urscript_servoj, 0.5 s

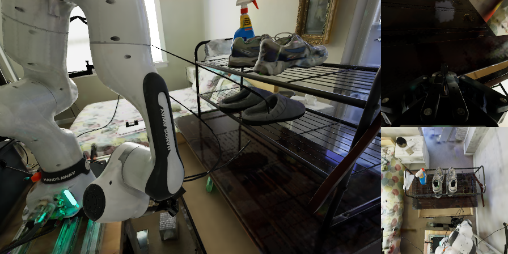R joints -19 28 -16 -156 102 125 29, 310 -63 -64, 50 53 -68, -38 84 38, 0. Camera 280 -556 444, 20 88 -44, 96 -26 -9
servoj([-0.3263, 0.4811, -0.2877, -2.7265, 1.7737, 2.1873, 0.5073])
rq_move(255)

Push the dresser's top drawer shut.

servoj([-0.2466, 0.5679, -0.2027, -2.5168, 1.8282, 2.2658, 0.6908])
rq_move(254)
